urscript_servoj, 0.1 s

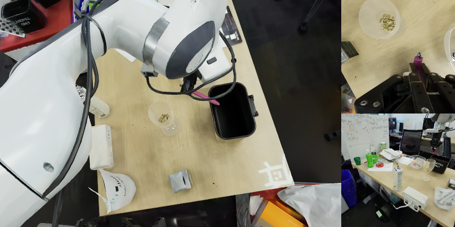R joints 1 40 -31 -81 26 106 68, 637 -236 264, -10 15 -98, 96 -23 -13, 11. Camera 386 -284 825, 29 17 -94, 3 -99 -17
servoj([0.0095, 0.7046, -0.5419, -1.4170, 0.4497, 1.8421, 1.1842])
rq_move(222)

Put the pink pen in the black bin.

servoj([-0.2858, 0.7462, -0.4379, -1.2908, 0.6224, 1.6608, 0.8184])
rq_move(254)
